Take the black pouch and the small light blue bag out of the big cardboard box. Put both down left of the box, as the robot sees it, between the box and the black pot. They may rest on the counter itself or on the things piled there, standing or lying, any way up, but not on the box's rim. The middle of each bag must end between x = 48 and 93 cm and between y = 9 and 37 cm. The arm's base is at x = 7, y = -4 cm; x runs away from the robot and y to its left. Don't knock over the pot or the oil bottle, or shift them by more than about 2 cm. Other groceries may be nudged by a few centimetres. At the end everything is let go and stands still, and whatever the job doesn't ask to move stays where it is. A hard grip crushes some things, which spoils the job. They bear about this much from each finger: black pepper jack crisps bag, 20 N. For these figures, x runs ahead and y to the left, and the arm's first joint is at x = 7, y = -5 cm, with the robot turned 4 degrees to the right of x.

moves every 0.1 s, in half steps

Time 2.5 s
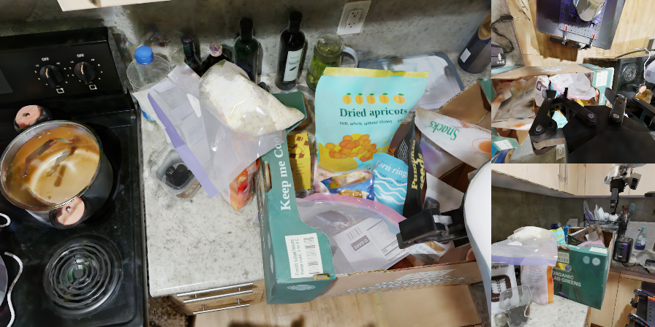C564 R567643290479598499403479491088e543580177

R511514523503504489460
R519530546503508477460
R528544567504514466460
R532554580504516460460
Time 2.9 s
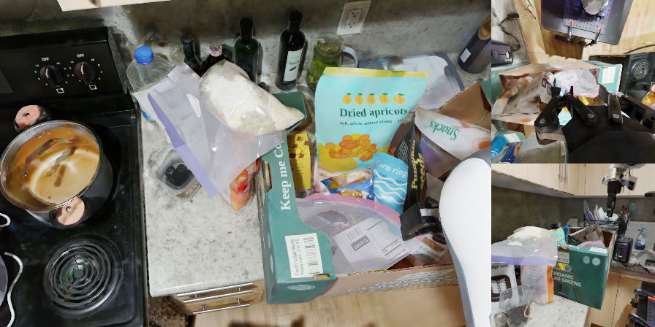C564 R569646296488599502401488494059e543580179

R528546567504514466467
R533546569504514466478
R540544570505516465488
R536536560505514468500
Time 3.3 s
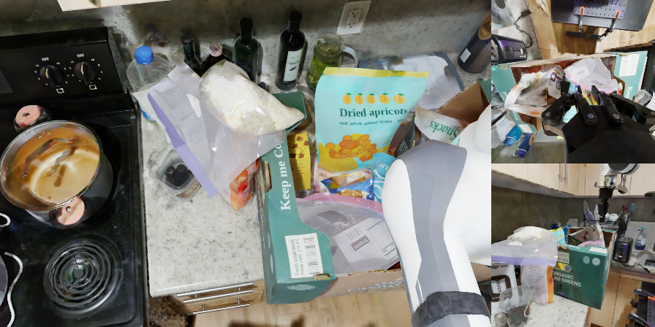C564 R572653306505600504400505500032e542579186

R535540566505514465500
R537542570505516462500
R531534559506514469500
R533540563506516466500
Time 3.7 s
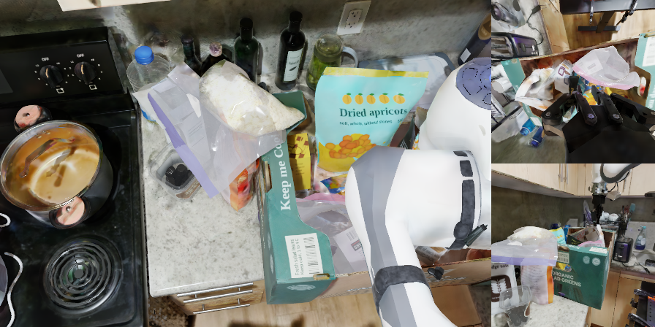C564 R576659314522597505403521507032e541579193

R535542569508516462500
R537548576507518458500
R532554583507516458500
R529558588505512465500
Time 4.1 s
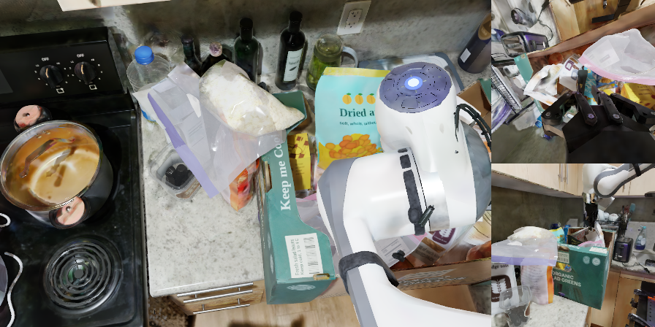C564 R580666323541591506410540515032e540579202

R528558593503508472500
R528552590503504477500
R524536574505504485500
R520532567503502486500
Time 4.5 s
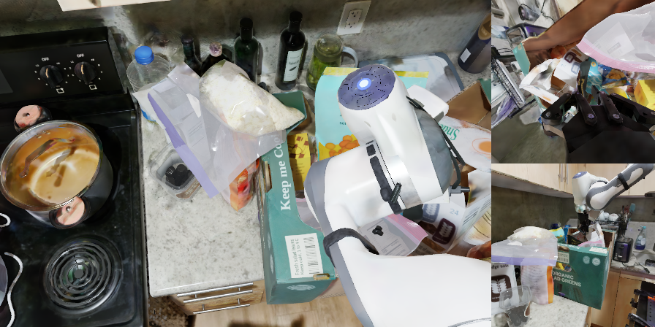C564 R582674332551586505415549516032e541581214

R516526557503502486500
R512522553503502486500
R507520548503502489500
R506518544503502492500
